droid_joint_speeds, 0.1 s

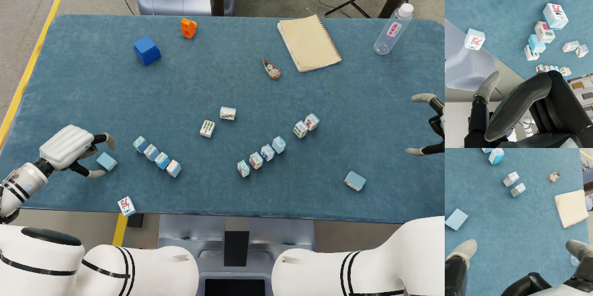R joints 6 -58 1 -98 -90 89 4, 324 -396 220, 45 44 -77, 87 -3 49, 100, tips 3 71 143, -1 162 136, -16 84 83, -30 82 71, -46 85 63. L joints -16 -59 9 -85 109 79 -17, 270 321 137, -9 -71 -70, 92 -33 22, 54, tips 22 83 132, 36 131 144, 35 81 84, 45 81 68, 59 83 57. Camera -4 7 856, 39 3 -92, 2 -100 -3

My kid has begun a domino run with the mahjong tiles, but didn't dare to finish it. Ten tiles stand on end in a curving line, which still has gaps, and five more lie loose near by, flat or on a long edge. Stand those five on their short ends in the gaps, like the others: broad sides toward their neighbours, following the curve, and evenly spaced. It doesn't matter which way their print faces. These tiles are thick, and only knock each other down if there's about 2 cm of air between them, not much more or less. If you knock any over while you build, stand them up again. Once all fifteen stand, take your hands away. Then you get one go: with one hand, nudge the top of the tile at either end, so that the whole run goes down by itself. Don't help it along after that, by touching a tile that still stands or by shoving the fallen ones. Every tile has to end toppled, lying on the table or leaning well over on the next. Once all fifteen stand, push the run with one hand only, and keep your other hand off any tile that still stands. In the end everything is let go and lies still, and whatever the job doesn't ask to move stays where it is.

[0.00, 0.00, 0.00, 0.00, 0.00, 0.00, 0.00, 0.00, 0.000, 0.000, 0.000, 0.000, 0.000, 0.000, 0.000, 0.000, 0.000, 0.000, 0.000, 0.000, 0.000, 0.000, 0.000, -0.42, -0.30, 0.32, 0.78, 0.67, 0.09, -0.67, 0.49, 0.000, 0.000, 0.000, 0.000, 0.000, 0.000, 0.000, 0.000, 0.000, 0.000, 0.000, 0.000, 0.000, 0.000, 0.000]
